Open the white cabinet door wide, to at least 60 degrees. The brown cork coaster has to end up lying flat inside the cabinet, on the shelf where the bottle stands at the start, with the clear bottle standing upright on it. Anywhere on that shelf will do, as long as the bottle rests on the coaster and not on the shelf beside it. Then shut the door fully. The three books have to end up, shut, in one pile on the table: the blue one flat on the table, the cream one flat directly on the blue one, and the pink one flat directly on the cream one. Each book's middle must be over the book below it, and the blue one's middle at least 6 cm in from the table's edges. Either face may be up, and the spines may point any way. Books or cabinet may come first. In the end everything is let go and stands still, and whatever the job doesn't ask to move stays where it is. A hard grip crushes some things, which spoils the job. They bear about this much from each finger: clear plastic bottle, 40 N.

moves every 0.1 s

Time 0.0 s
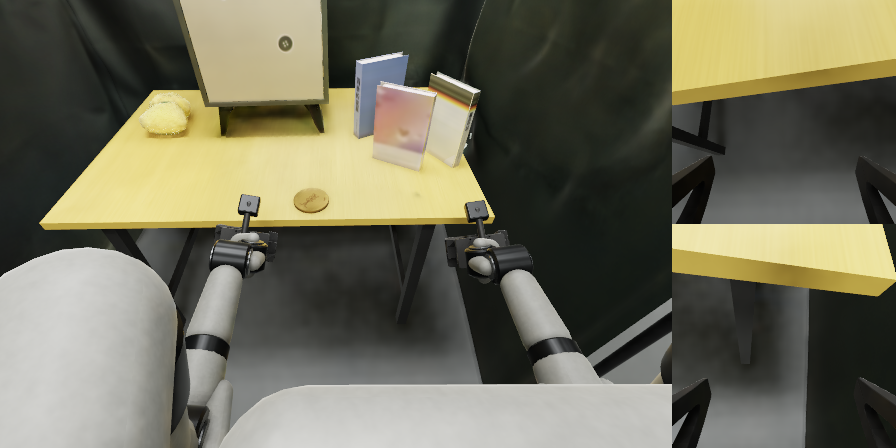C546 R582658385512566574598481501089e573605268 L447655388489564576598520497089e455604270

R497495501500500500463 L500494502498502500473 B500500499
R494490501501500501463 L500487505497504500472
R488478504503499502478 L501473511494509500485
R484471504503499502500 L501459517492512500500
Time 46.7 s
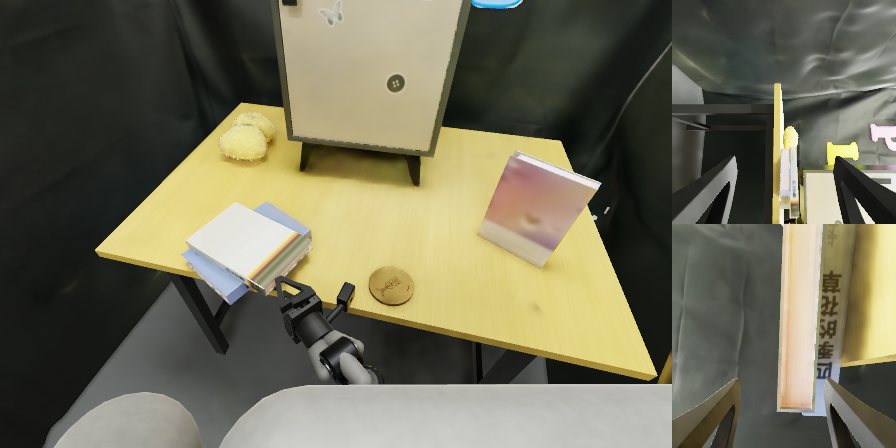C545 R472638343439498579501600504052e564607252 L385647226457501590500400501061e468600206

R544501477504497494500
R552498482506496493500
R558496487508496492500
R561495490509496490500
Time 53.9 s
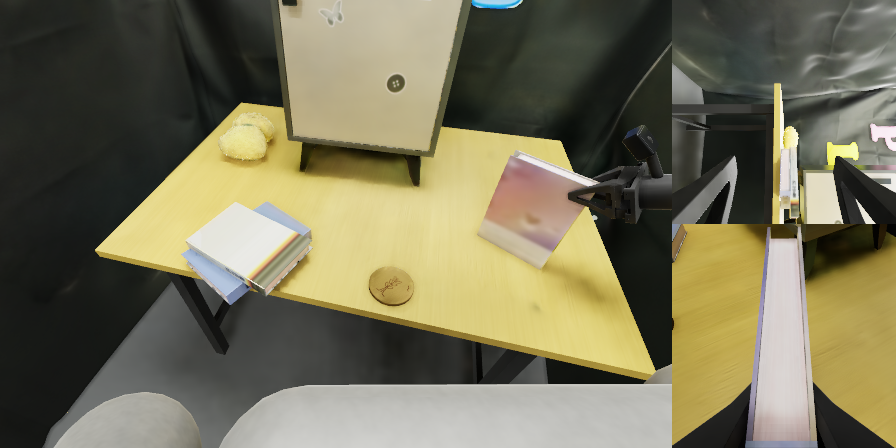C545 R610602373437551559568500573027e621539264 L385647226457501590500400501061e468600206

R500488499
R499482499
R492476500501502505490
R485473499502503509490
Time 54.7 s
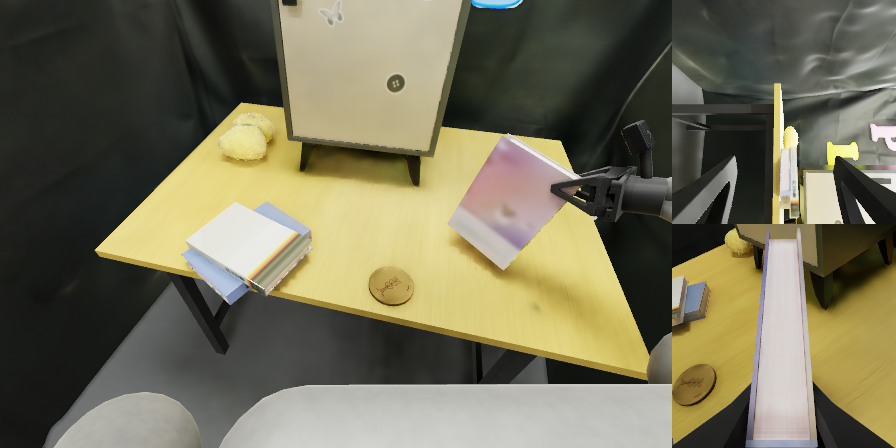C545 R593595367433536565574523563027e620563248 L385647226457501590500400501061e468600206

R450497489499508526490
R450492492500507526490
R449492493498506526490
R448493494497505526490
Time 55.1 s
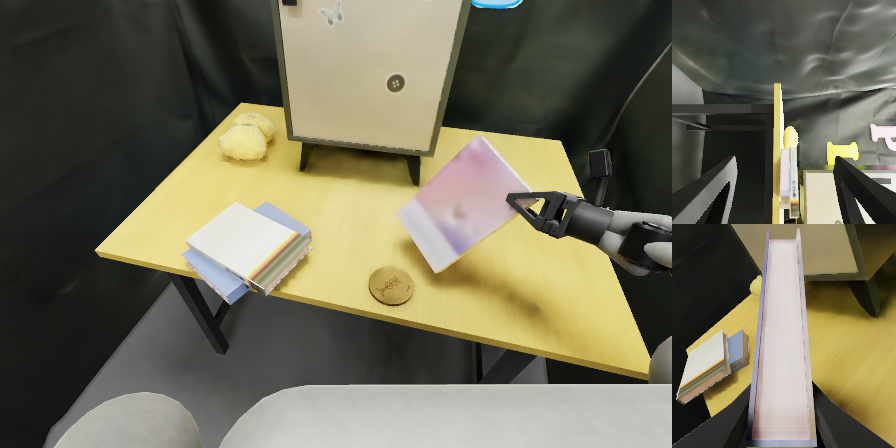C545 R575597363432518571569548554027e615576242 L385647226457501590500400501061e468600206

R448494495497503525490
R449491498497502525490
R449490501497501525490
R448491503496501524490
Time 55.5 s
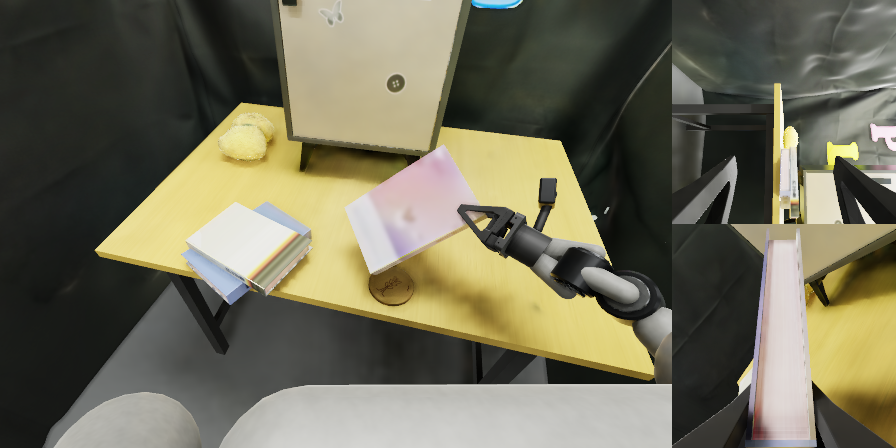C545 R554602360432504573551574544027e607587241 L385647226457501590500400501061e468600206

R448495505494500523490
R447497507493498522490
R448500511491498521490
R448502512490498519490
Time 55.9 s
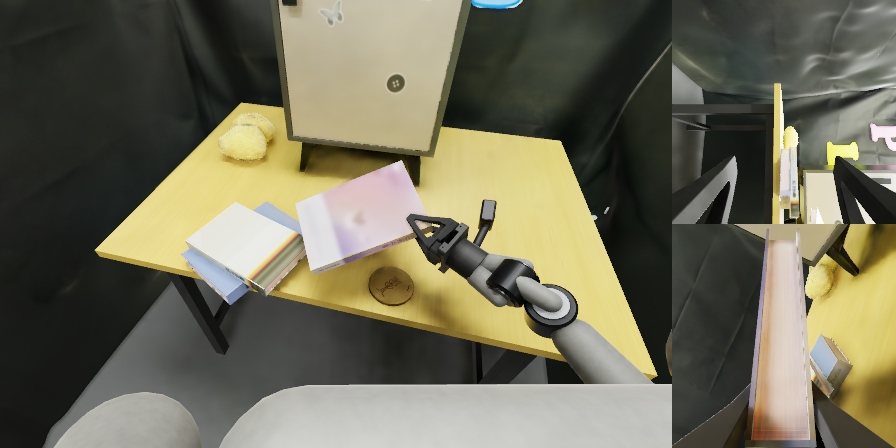C545 R530610361432497573525593527027e594598246 L385647226457501590500400501061e468600206

R447504513490498516490
R445506514490497515490
R446508515491498513490
R447507515492498511490
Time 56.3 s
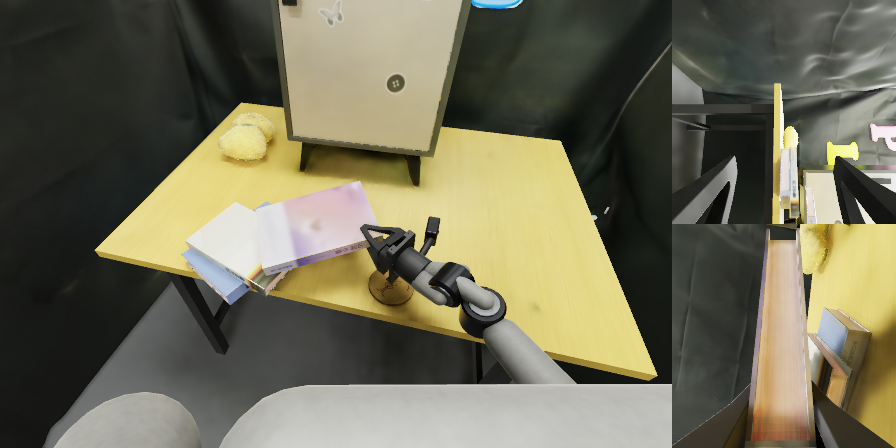C545 R508621364430501572510599508027e580604253 L385647226457501590500400501061e468600206

R450505514494499509490
R453503514496500507490
R462500512498500506490
R469498510500499505490
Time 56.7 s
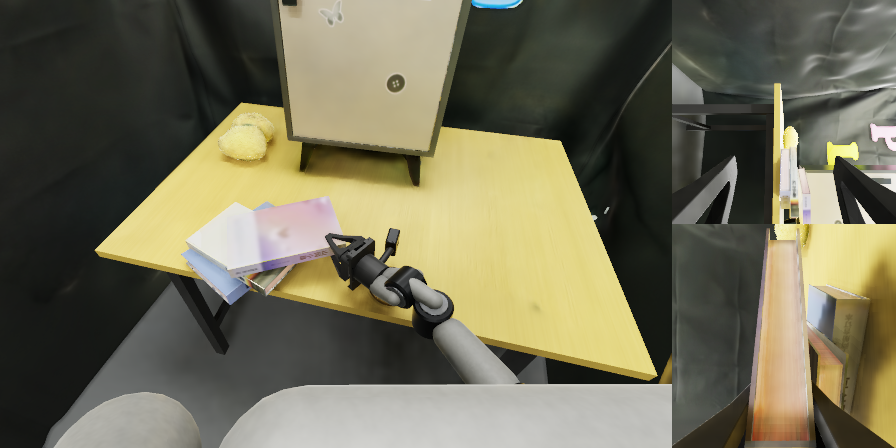C545 R492630366430505571504600497027e568606259 L385647226457501590500400501061e468600206

R480496509502500504490
R485495508503500504490
R490498505503500503490
R494500503503499502490
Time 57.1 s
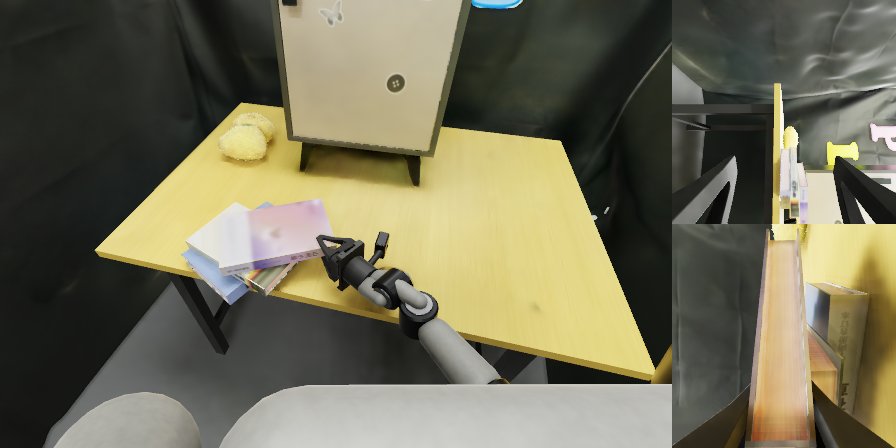C545 R488633368431503572501600497027e564607262 L385647226457501590500400501061e468600206

R496501502
R497502502
R498501502
R498501501
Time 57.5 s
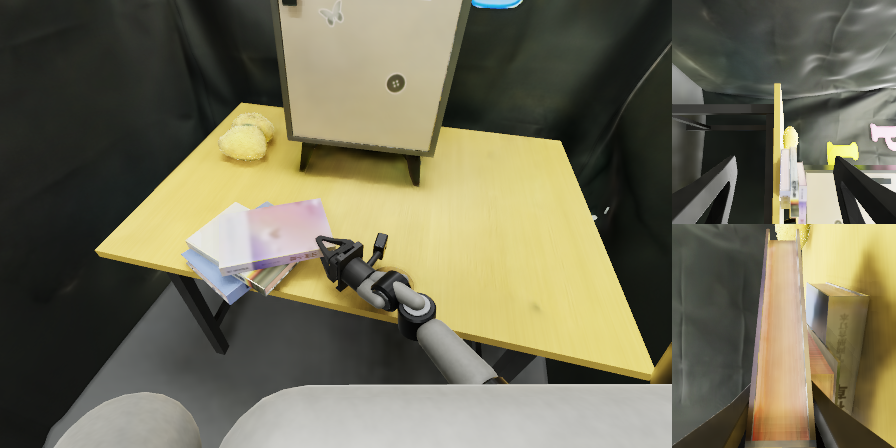C545 R488634369431501572500600499027e563606263 L385647226457501590500400501061e468600206

R497500500
R497500499
R498500499
hold
R498500500
R498500499
R498500499
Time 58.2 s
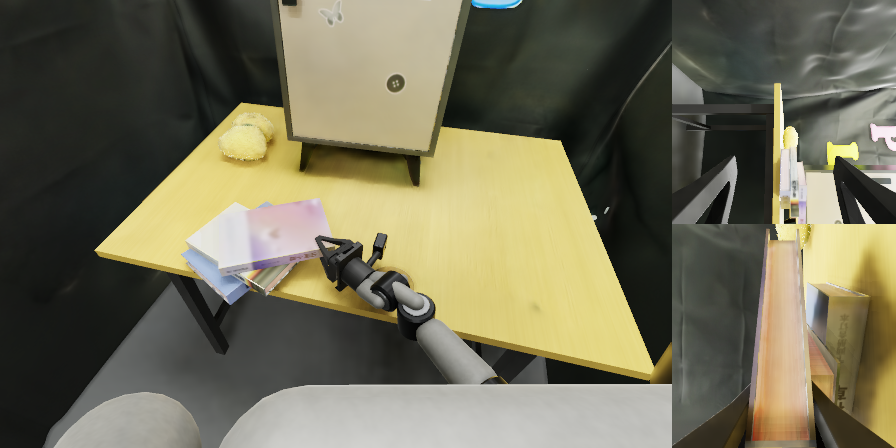C545 R488634369430500572500600499027e563606263 L385647226457501590500400501061e468600206

hold
R499500500500500500530 L503502506499502499529
R500500500500500500530 L507503511498505499529
R500499500500500500526 L514506522496510498516
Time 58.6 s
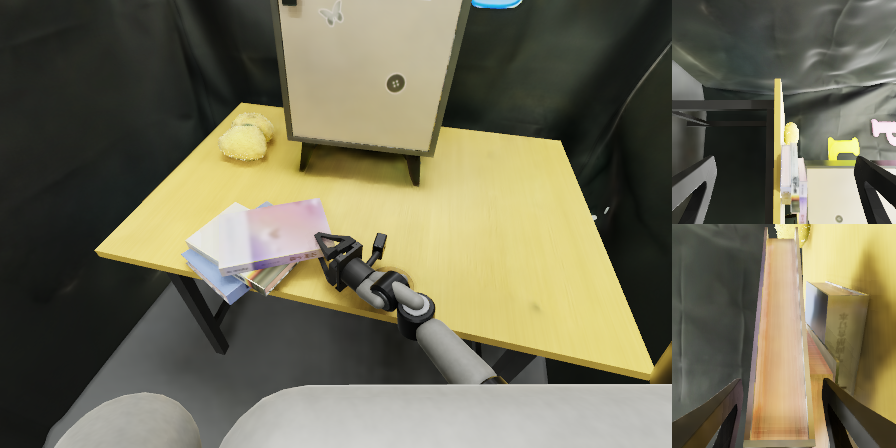C545 R488634369430501571500600499052e563606263 L387648229461502592500400502087e468600206

R500499500500500500507 L520510529494513496500
R502499498 L527513539492517495500
R504499495 L532514545490521495500
R506499490 L535514548490523496500
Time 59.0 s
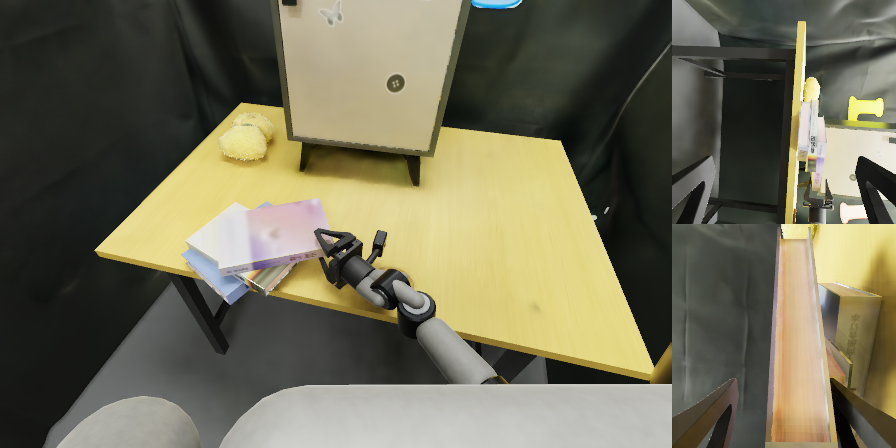C545 R488631369430499571499600501055e564607262 L398652247486514598497401514088e470600206

R509503485 L536513547490523498500e501505506
R511505480499501498500 L538513546490523499500e501505507
R512502478 L537509549492523500500
R513497476502501497500 L541510549492524502500
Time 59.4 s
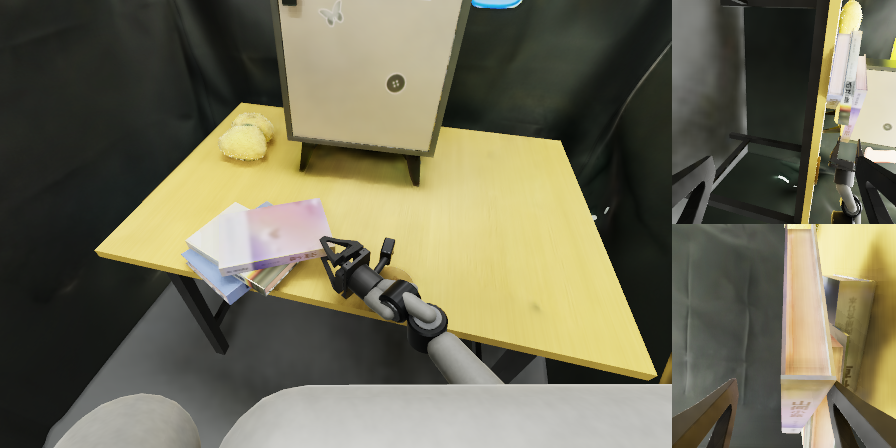C545 R491630361430499572501600502055e568608255 L414658265519527594502404527088e470602208

R512495475503502495500 L540509544492524504500
R509487476507503492500 L541508542493525506500
R506478479511503491500 L542507541494525507500
R501472485514503487500 L544505539496525509500
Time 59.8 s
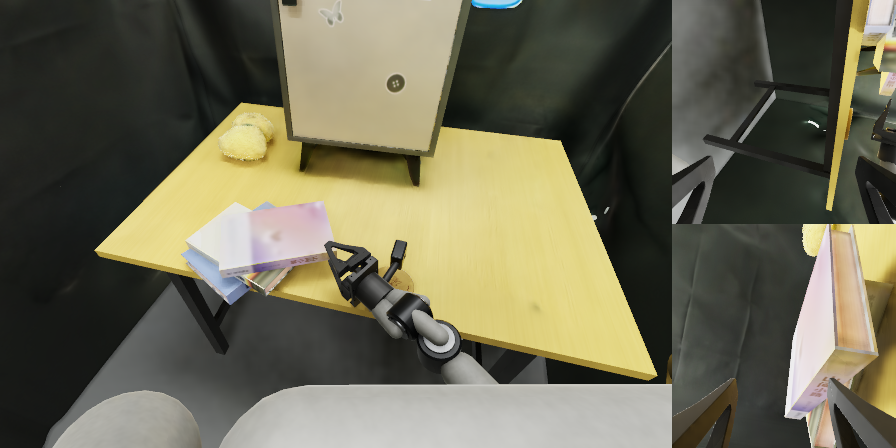C545 R494623353433497574513598516056e572607246 L433661283548538579520407532088e468603209

R499470490516505484500 L545504537497526511500
R495464496518505484500 L546502535499526513500
R494462502519506483500 L545501535501525514500
R493460507520507483500 L547500532503524515500
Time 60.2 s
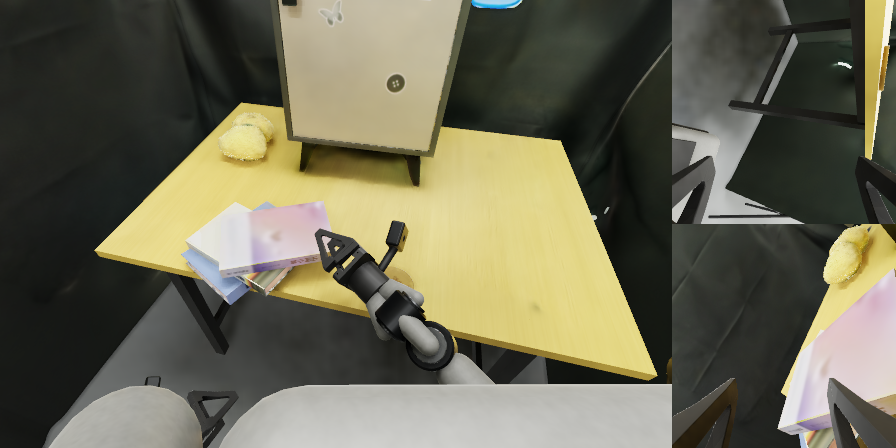C545 R492611352437494577535587536056e573607244 L451663295565547561542412523088e465604211

R492454512520507484500 L548498530505523516500
R492449517520507483500 L549496526508522517500
R491446520520508483500 L549495525510522517500
R490444522520509483500e481500528 L549492520512521517500
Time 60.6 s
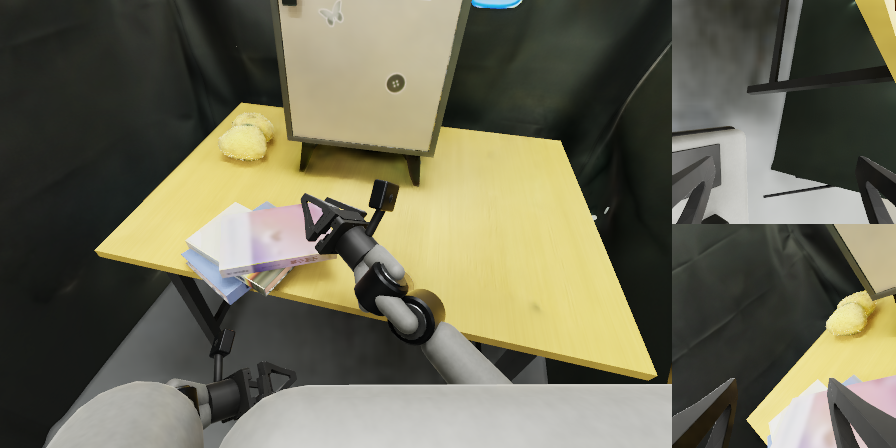C545 R488590359442486581562557554056e570606255 L476661307570557542565425493088e461604213

R487443523519510483500e475499528 L548490519514519518500
R487441524516511484500 L547487515516517517500
R487439525514511485500 L546486512517516515500e477494503
R488439526512512485500e466489537 L543483508519514514500e474492502
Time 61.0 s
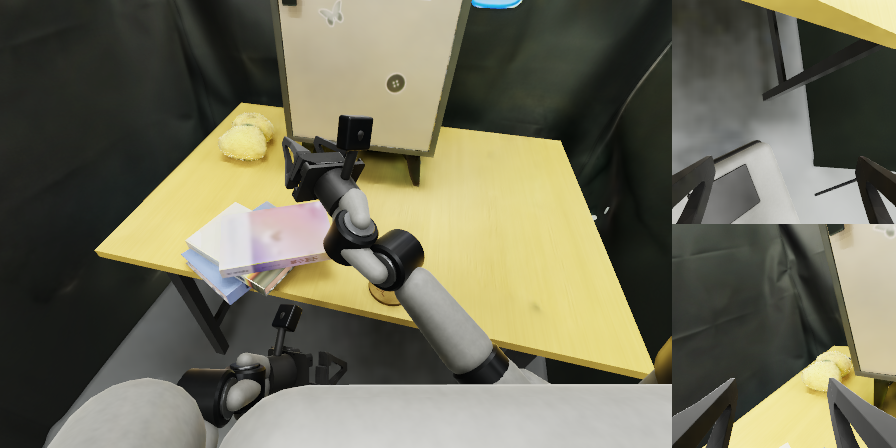C545 R484570367450481584579530554056e562604267 L495657313567563539574442465088e456603213

R487439526510513486500e458487534 L541482505520513514500
R488438525506514489500 L538479502520511512500
R488438524504515489500 L536477501521510510500
R490443519503513492500e446478521 L530476499521510510500
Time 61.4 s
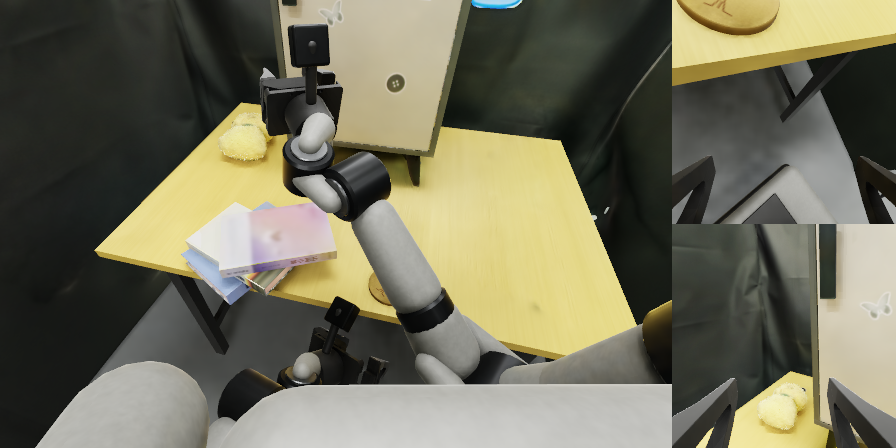C545 R479548378463482591592507538056e543598280 L512648314564561547573468440088e441598219

R492453516501511494500 L531474497522508508500e474487525
R494468511501507497500 L524476497520507507500
R495478506501504498500 L518480499517505506500
R499490503500503499500e482495497 L512487500511503504500
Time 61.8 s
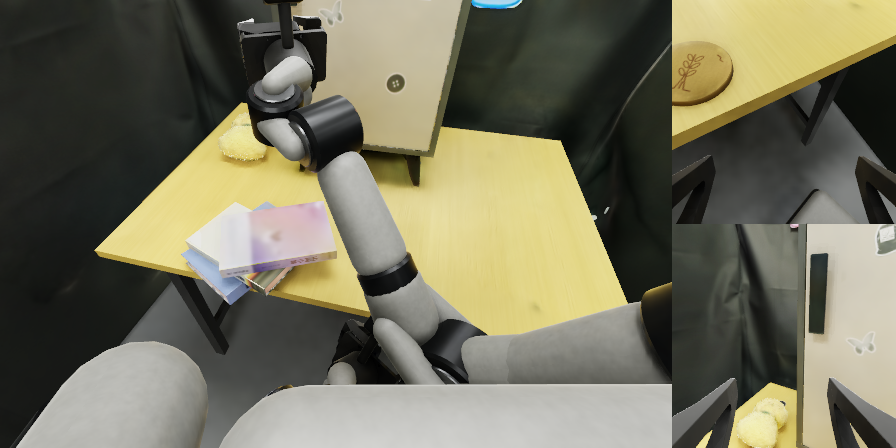C545 R476533383474482595596500527056e530590285 L525638312564552556568494427088e435595226

R499497501e484500492 L509490499507502502500e494497513
R498501499 L503494502505500502500e493496512
R499503500 L499499502
L497502502
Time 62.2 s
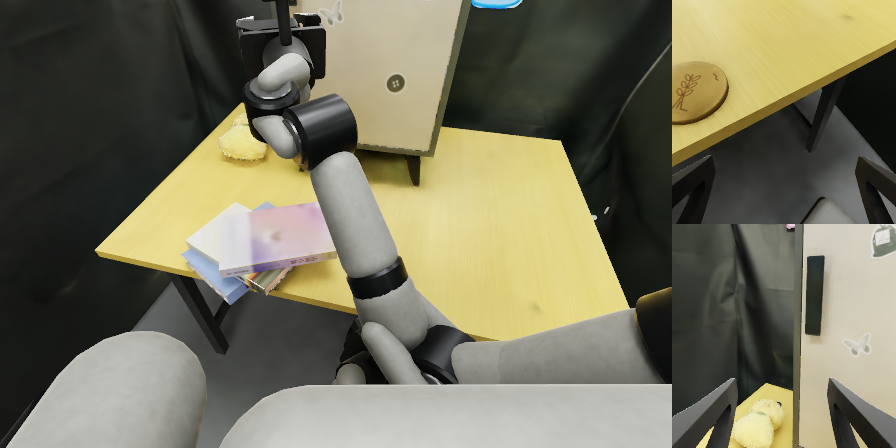C545 R476533383475482595597500526056e527590283 L527635312564550558568498426088e434594228

L498501501
L498501500
L498501501
L498501501
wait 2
B503504497
B507508494
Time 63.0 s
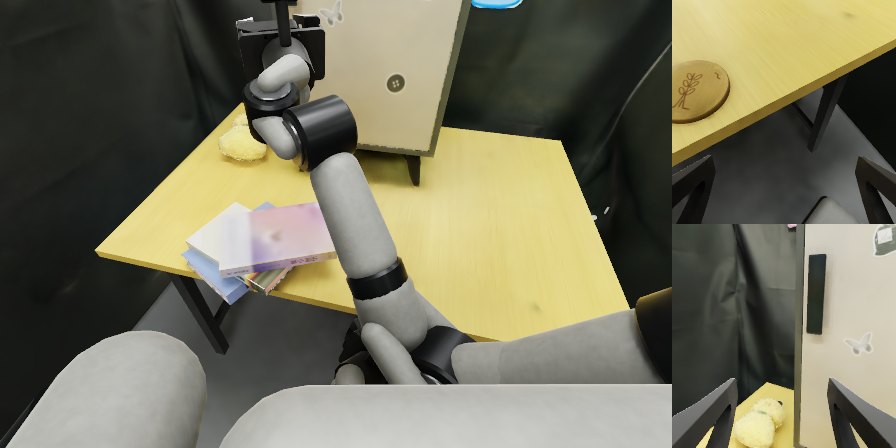C545 R476533384474483595597500526056e526590284 L527636312564550558568499426088e433594229

B510511492
B513513491
B514514490
B514514490
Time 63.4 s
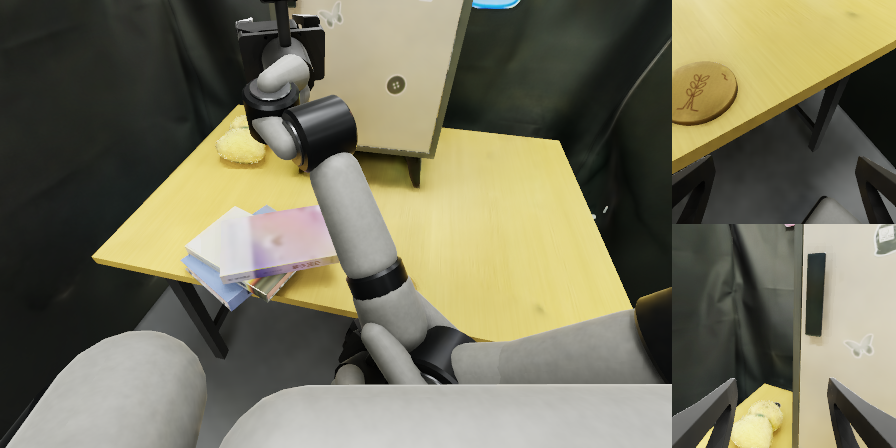C545 R479532381475483595597500526056e529589281 L529635309564550558567499426088e435593226

B514514490
B514513490
B514513490
B514513490
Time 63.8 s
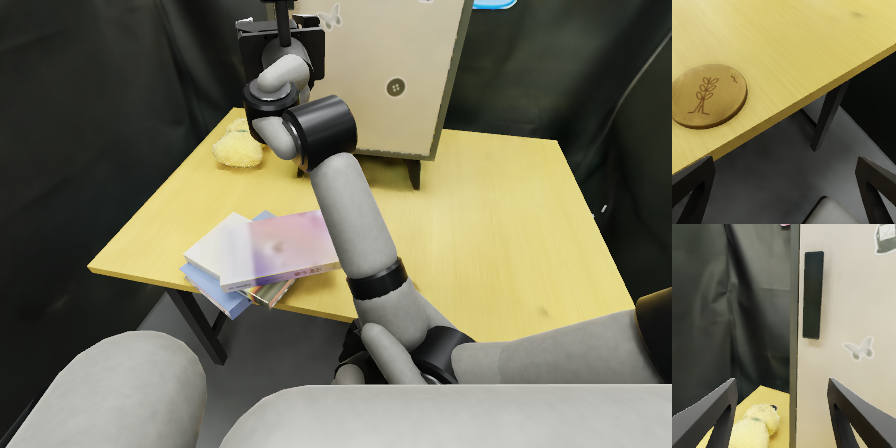C546 R476530380475483595597500525056e526587279 L526633308565550557567499426088e432591226

B513513490
B513514490
B513514490
B514514490
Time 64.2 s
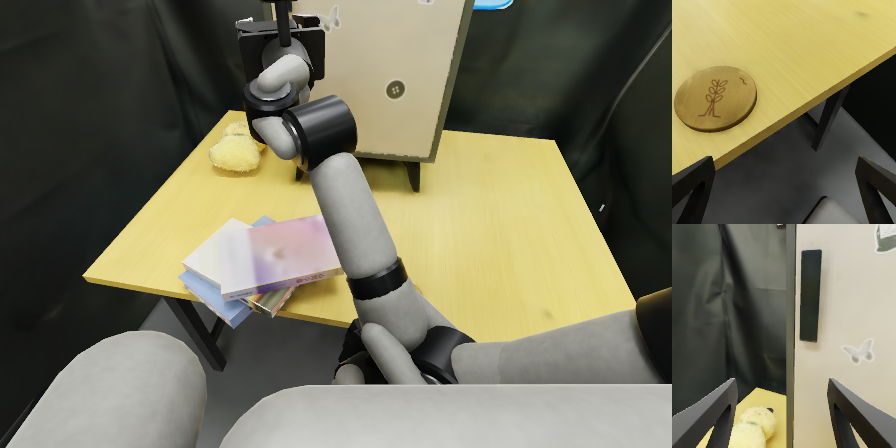C546 R474533386475483595597500525056e525590285 L525635314564550558567499426088e431594231

B514513490
B514513490
B514513490
B514513490
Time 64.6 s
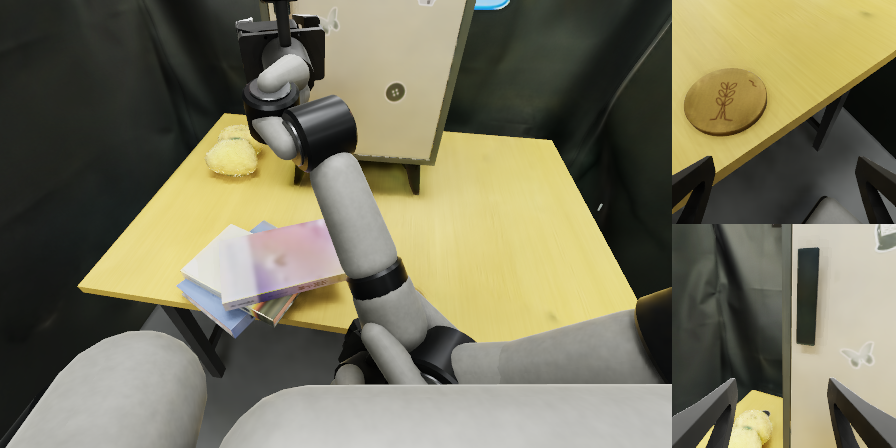C546 R477536386475483595597500525056e527593286 L527639314565550557567499426088e433597232

B514514490
B514514490
B514514490
B514514490
